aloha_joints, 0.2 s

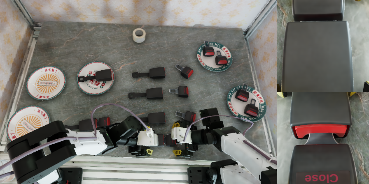R joints 10 69 15 -24 -42 -75, 140 -165 18, 4 69 -72, 100 -2 3, 86. L joints -57 103 34 24 21 22, 137 -59 13, 1 -75 -66, -100 -1 -1, 69. Camera 3 8 839, 40 -2 -92, -1 -100 2
[-0.999, 1.795, 0.587, 0.425, 0.368, 0.381, 0.73, 0.167, 1.204, 0.269, -0.422, -0.734, -1.310, 0.91]

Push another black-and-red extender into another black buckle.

[-1.003, 1.778, 0.600, 0.435, 0.380, 0.381, 0.73, 0.176, 1.191, 0.281, -0.454, -0.786, -1.314, 0.91]
